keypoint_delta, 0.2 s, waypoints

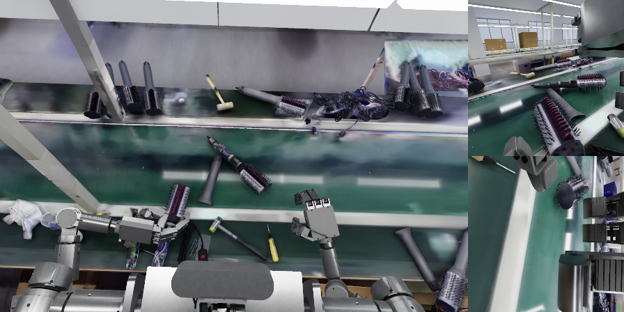R 265 1083 370, -36 84 41, -36 28 -89, 45, tips -59 -64 138, -69 -115 135, -46 -134 135, -6 -90 64. L -247 1055 349, 9 52 85, 98 -19 2, 127, tips -62 48 146, -94 191 126, -73 218 120, -11 105 32. Camera 1227, 2 87 48, 100 -2 0

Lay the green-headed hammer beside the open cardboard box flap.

R471496506496504495520512481t500499499i500500500m500500500r500500500 L523497502507510491497502501t500500500i499501500m500501500r500500500
